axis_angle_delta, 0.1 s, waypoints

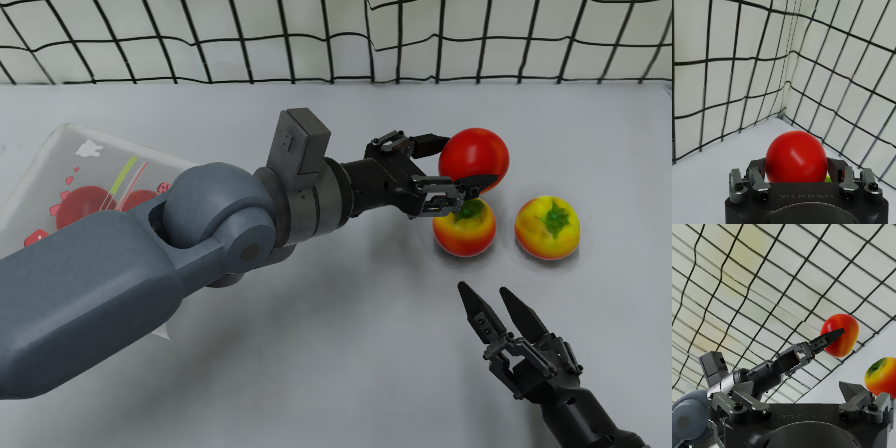R 398 -149 180, 90 44 -5, 23 -56 -80, 93. L 557 -165 137, 36 -85 -38, -83 -47 28, 65. Camera 110 6 941, 43 -3 -90, -6 -100 0

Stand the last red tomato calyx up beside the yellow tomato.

right position: 0.0 0.0 0.1; rotation: -0.32 -0.64 0.69 0.8; gripper: 9.3
left position: -2.7 1.4 1.2; rotation: -0.51 -0.31 -0.80 1.0; gripper: 5.2
